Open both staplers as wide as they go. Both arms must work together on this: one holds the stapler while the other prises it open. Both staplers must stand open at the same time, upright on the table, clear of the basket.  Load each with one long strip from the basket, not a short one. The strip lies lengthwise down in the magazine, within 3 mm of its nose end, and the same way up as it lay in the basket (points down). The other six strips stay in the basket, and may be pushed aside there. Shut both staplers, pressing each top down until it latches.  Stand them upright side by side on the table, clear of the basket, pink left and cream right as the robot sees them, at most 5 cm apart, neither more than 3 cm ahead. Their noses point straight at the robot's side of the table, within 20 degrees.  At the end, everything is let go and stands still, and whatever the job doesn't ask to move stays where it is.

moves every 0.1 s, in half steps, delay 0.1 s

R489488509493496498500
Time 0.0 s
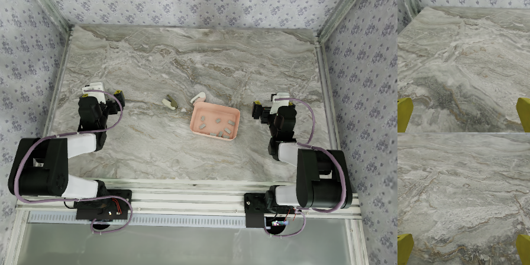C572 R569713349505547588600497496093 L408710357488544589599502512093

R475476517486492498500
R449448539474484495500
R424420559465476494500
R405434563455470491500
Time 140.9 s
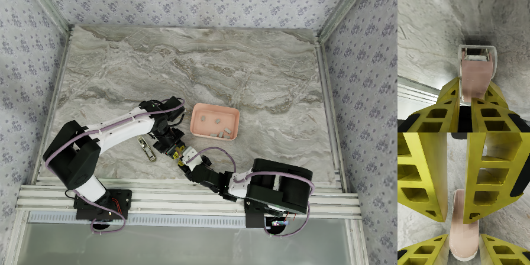C572 R484724297438551559568499573026 L482717295535586463569503573010

L507510512
L509510511
L507510512
L505508509
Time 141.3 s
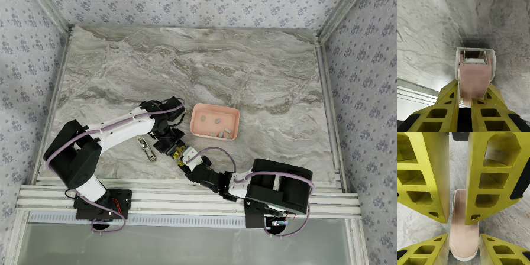C572 R484724297438551559568499573026 L482718296535586463569503573010

L505506509
L505506506
L505504506
L504504505
L501504504
L501504504
L501504504
L501504504
L501504504
L501504504
L501504504
L501504504
L501504504
L501504504
L502508506
L502512506
L502512506
L502512506
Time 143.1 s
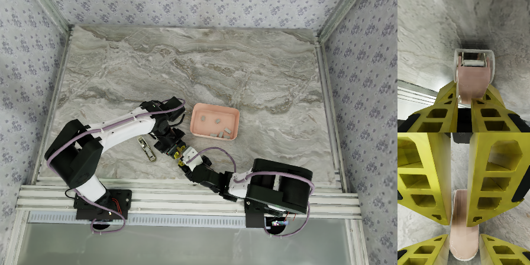C572 R485724297438551559568499573026 L483718296536586463568503573009

L502512506
L502512506
L500512507
L500512507
L500512507
L499512506
L499512506
L499512506
L499512506
L499512506
L499512506
L498492507
L495474509
L488436514
L479400519504502502500
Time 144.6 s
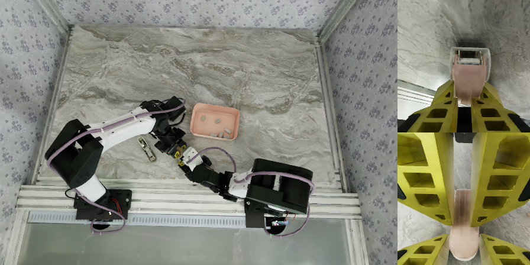C572 R485724297438551559568499573026 L484717297537586464568501573009

R500490503500522500490 L438390530510506507500
R498480504500544500490 L397398537515512513500
R495480504500562500490 L361420536517518519500
R497486510501570502490 L350436535520526523500
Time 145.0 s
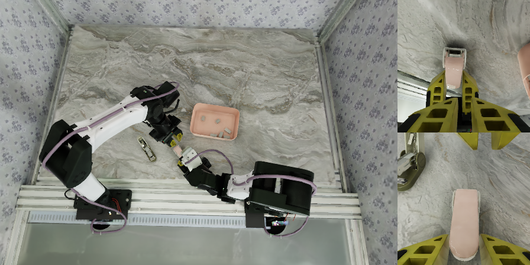C572 R483722296444551565575499566026 L478707307535589471567498574009

R515502516500576497490 L345460529518534524500
R529520518498576491490 L346472526517538522500
R537532515497578487490 L353490520514540522500
R539532511499578486490 L360504515512542519500
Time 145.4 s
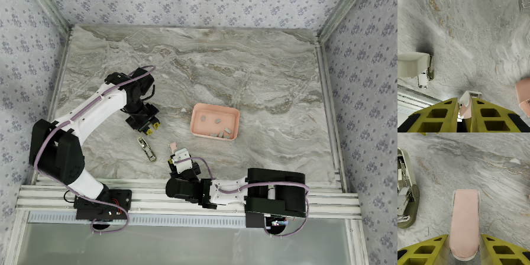C572 R478718297468550580594505535026 L453707318523595478574498567009

R542538508501566484490 L401522496505536514500
R549546505504554482490 L439540476497528510500
R556540504505536481490 L473534475498522504500
R550530502505522481490 L489526486498516501500
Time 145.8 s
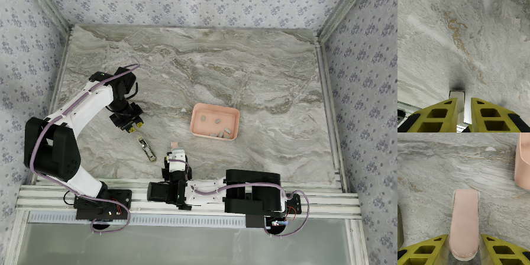C572 R478722298491552585600506508026 L441713318515596477580502559009

R537516499507512482490 L494508492502512499500
R526510500506506485490 L495498494502508499500
R518510501506504485490 L494492489500508500500
R516510501506502485490 L495490486498506501500
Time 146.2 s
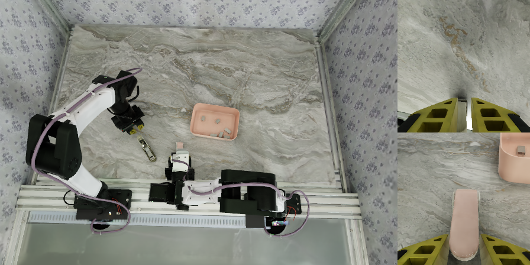C572 R481723298495552585600505503026 L442716319515596478582500558009

R513510500505502486490 L493488485498506501500
R512506499504500489490 L492488483497506500500
R508502501502500493490 L493488485496506501500
R506502501 L493488485
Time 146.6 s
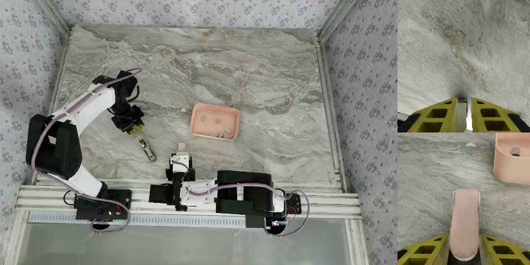C572 R483724298498550586600500503026 L442716319515596478583500556009

L495488486
L496488488
L497490492
L498490497
